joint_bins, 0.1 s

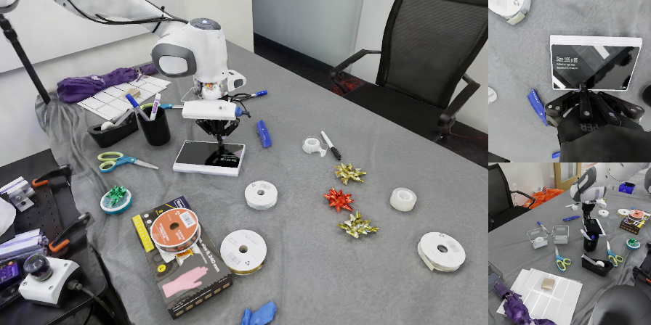R joints -135 -57 127 -107 62 130 -88, 609 -55 33, 0 0 -100, -70 71 0, 0. Camera 270 -721 611, 39 63 -67, 82 -57 -6

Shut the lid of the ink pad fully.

128 128 128 128 128 128 128 1
